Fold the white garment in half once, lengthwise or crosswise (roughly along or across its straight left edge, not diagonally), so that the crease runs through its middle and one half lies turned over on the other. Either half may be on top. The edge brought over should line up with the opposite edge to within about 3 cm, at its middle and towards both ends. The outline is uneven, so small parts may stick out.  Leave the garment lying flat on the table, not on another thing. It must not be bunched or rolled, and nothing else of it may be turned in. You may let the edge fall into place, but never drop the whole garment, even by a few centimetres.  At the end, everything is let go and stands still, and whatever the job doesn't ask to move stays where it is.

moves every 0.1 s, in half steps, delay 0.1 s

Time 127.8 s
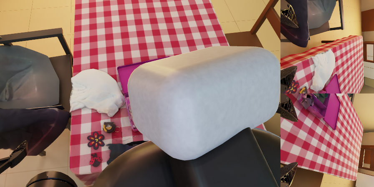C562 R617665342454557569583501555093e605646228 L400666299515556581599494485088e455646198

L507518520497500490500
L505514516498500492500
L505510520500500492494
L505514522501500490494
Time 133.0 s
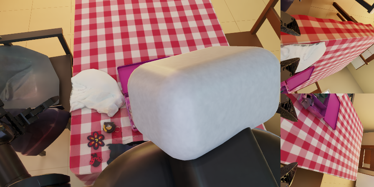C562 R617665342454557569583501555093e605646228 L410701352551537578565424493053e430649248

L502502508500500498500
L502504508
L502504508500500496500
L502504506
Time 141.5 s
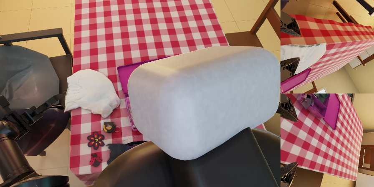C562 R617665342454557569583501555093e605646228 L411708358551534579561421494051e429647255

L516512509
L516512507500500498500
L516512505
L514510505
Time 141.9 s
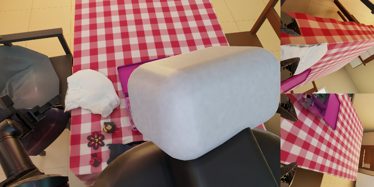C562 R617665342454557569583501555093e605646228 L413710359552533579560420494051e430647257

L510508505
L508506504
L510506505
L512506505
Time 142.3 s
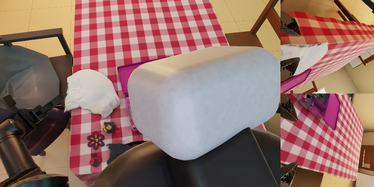C562 R617665342454557569583501555093e605646228 L414711360552533579560420494051e430647257

L512506505
L510506505
L510504505
L510506503
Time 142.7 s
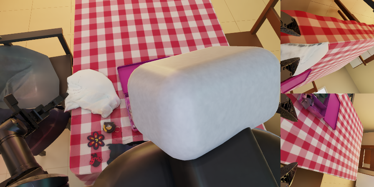C562 R617665342454557569583501555093e605646228 L416711361552533579560420494051e431648258

L512506503
L512506505
L510506503
L510506503
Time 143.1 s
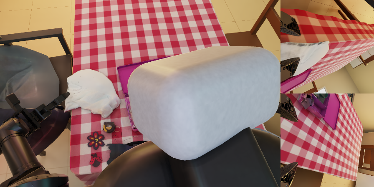C562 R617665342454557569583501555093e605646228 L417712362552533579560420494051e432648258

L510506505
L510504505
L506502502500500498460
L504502500500500498460
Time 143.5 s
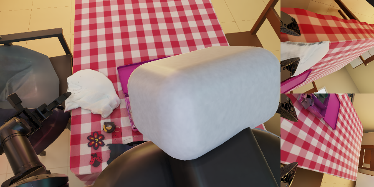C562 R617665342454557569583501555093e605646228 L418712363552533579560420494047e432648258

L504502500500500500460
L502502500500500500477
L502506498498500500488
L502508496498500500489
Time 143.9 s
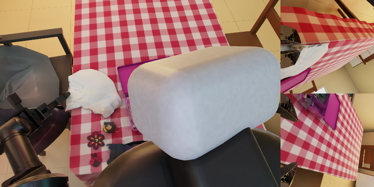C562 R617665342454557569583501555093e605646228 L418711363552532579559420493012e433648259

L502506496498500500489
L502506496
L502506496
L502506496
L502506496
L502506496
L502506496
L502506496
L502506496
L502506496
L482488499498500504490
L464470502499500510490
L450448505501500516490
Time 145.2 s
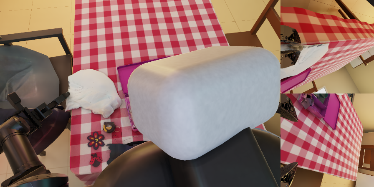C562 R617665342454557569583501555093e605646228 L417711363552534579560420494012e432648258

L450434507503500516490
L476434507507502526492
L500440502510502535492
L532446498512504535492
